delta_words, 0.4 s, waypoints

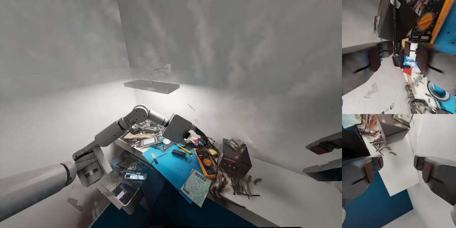R 509 311 213, 2 94 33, 74 -23 63, 101. L 217 479 459, 84 54 2, -51 80 -31, 44. Base. Camera 580, 0 50 87, 100 0 0

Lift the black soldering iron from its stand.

R right 0 tipaway 0 L right 48 down 12 near 6 tipnear 4 cw 1 tipright 1 close 1 B500500500
